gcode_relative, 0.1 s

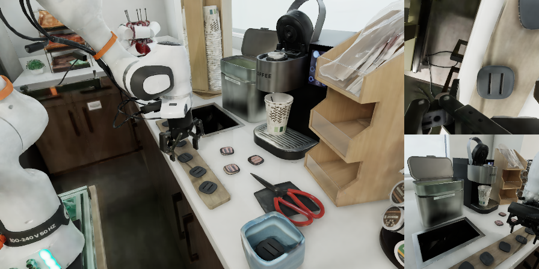R 401 104 27, -1 0 -100, 97 25 -1, 84. Camera 206 -551 478, 32 81 -49, 91 -42 -9

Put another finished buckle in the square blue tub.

G91 G1 X0.0 Y0.0 Z0.0 A0.0 B0.0 C0.0 S84.1
